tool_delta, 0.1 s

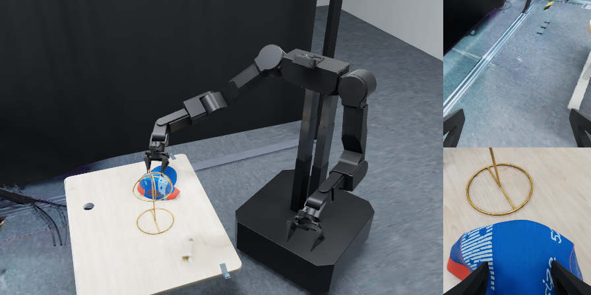R -297 1197 1549, -9 64 -76, -99 0 12, 58. L 297 1241 1168, -45 54 -71, -78 15 61, 99. Base. Camera 1302, 0 56 83, 100 0 0

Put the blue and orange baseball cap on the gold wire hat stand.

R502500500500501500460 L500500500500500500499 B500500500
